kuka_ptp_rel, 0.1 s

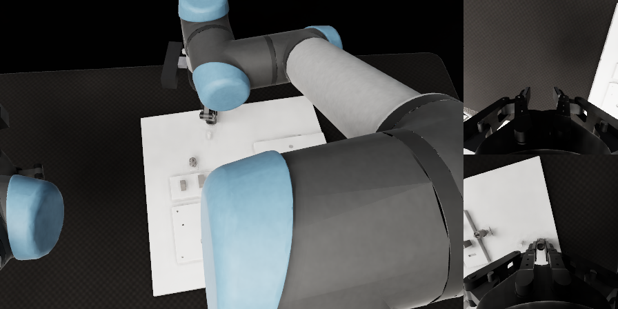R joints -168 -49 80 -122 -90 -72, 670 30 42, 0 0 -100, 99 -10 0, 14. L joints -187 -93 125 -122 -90 -24, 422 331 141, 0 0 -100, 28 -96 0, 42. Camera 153 -8 760, 50 0 -87, -1 -100 0

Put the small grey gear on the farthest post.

R: PTP_REL {A1 0.00, A2 0.10, A3 -0.01, A4 -0.08, A5 0.00, A6 0.00}
R: GRIP(0.3)
